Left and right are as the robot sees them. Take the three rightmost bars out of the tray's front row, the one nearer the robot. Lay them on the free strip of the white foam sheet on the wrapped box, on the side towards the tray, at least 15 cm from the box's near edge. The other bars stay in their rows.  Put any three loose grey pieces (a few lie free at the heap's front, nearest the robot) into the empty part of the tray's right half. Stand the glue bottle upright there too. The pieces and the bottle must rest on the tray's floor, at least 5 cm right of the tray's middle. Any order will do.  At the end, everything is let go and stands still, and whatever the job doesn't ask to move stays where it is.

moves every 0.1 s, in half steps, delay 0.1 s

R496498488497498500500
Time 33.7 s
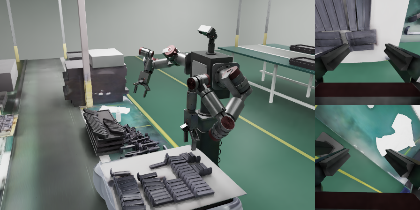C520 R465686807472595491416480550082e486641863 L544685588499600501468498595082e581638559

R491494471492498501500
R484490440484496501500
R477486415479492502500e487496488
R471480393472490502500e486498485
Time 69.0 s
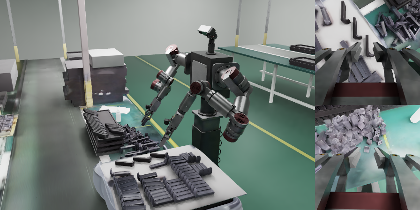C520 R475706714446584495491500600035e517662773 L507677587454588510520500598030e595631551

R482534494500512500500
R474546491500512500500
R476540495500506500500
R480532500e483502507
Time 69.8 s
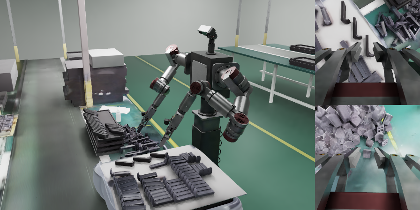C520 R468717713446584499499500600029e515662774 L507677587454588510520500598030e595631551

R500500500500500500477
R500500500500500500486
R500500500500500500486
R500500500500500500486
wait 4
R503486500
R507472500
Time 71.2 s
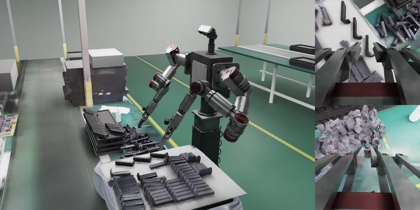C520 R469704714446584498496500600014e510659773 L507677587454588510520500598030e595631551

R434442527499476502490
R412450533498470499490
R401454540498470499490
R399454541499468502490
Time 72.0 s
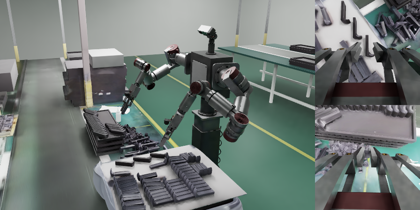C520 R434684726453584473449499586014e486653793 L507677587454588510520500598030e595631551

R410488485498488499490
R411498463
R430508453
R445510453
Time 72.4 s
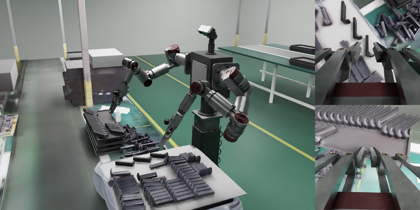C520 R419684721456584470445501583014e482649793 L507677587454588510520500598030e595631551

R467518467e512490467
R482524480e517504476
R497530490
R501526498
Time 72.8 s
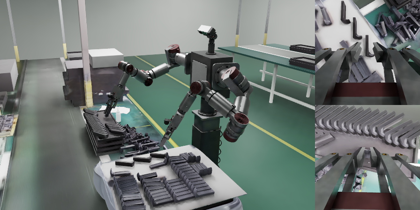C520 R412688715455584469445501583014e483646788 L507677587454588510520500598030e595631551

R500514500
R500504500
hold
hold
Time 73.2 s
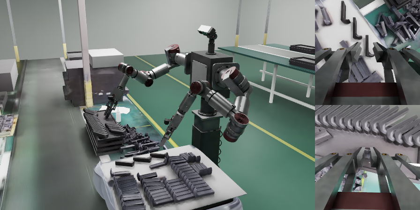C520 R412691715455584469445501583013e483648788 L507677587454588510520500598030e595631551

hold
R500500500500500500514
R502500501500500500513
R500498500500500500512
hold
R507488505e511504488
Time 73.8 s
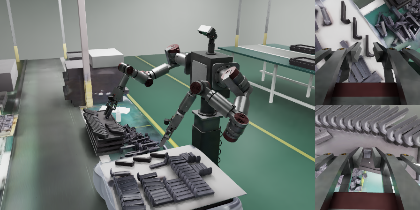C520 R412691715455584469445501583025e484648788 L507677587454588510520500598030e595631551

R513478509e511504488
R534462522
R549446538
R563456550
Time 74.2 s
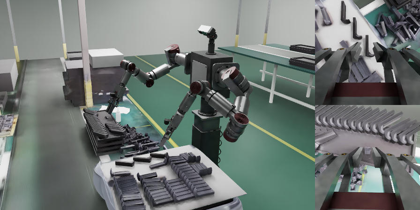C520 R417684719455584469444501583025e485649788 L507677587454588510520500598030e595631551

R569470554
R591492538502496497514
R608504521505490496514e533532494
R620512500505488496525e543532481
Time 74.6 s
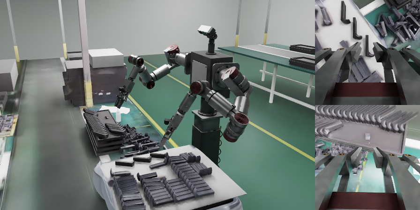C520 R434679728456585469443500582033e488653791 L507677587454588510520500598030e595631551

R627518487503488495518
R626518482503486495526
R620516483503488495517
R598518484503488495522
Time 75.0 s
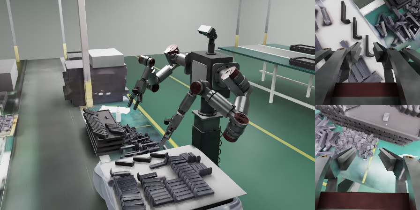C520 R459682726462587468436500577062e496659787 L507677587454588510520500598030e595631551

R578522484503490495514
R543532484502494497509
R516540484
R500536490501498498500
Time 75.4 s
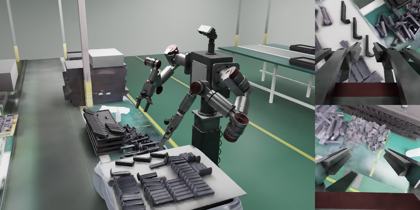C520 R472687722466588468432500573079e502662784 L507677587454588510520500598030e595631551

R497528493
R497514498
R500504500
hold
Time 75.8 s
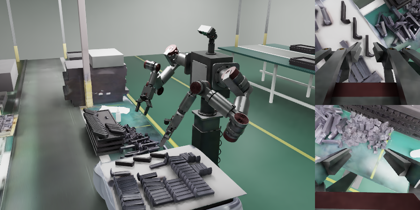C520 R471691721466588468431500573079e504665787 L507677587454588510520500598030e595631551

hold
R496506509497496500492
R492512521496494502492
R488522538497494505475
R486528547497490505479
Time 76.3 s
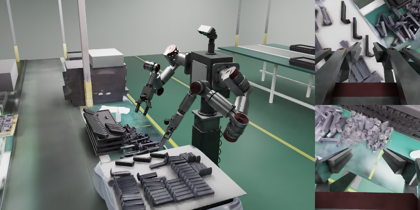C520 R470693723466587465429500570070e504667791 L507677587454588510520500598030e595631551

R486532544495490504468
R485532538495492504480
R484538523498494503488
R481544509499496502500
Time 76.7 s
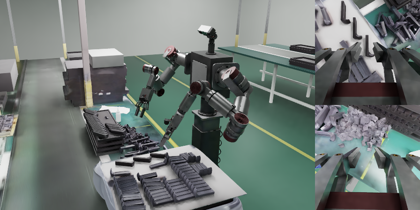C520 R467698730466585459424500565035e506673805 L507677587454588510520500598030e595631551

R487536498
R492526497
R497512498
R498504499
